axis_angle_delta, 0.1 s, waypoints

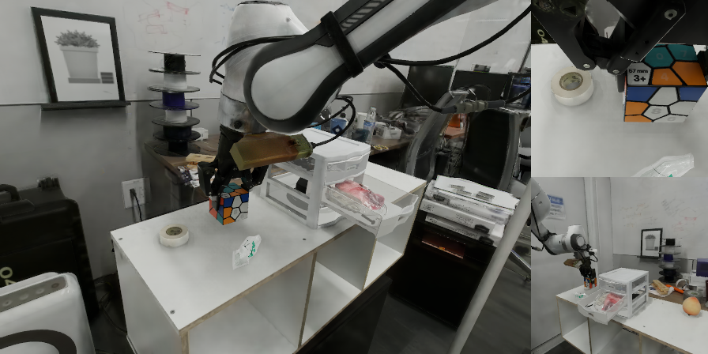R 698 262 85, 19 0 -98, -4 -100 -1, 58. Camera 267 538 362, 70 -59 -39, -62 -78 8

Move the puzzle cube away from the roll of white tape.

position: 3.0 -2.7 -0.5; rotation: -0.05 -0.05 -1.00 8.7; gripper: 1.9
